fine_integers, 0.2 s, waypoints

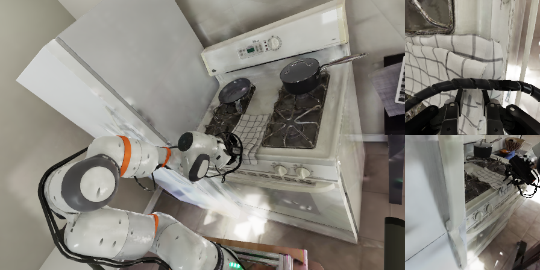R 451 -57 31, 48 -9 -87, -86 17 -49, 30. Camera -97 -489 735, 58 57 -59, 26 -81 -53
45065,-5676,3115,-17570,21281,-5487,2961

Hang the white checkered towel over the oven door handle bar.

45279,-5797,5594,-17570,21280,-5552,1
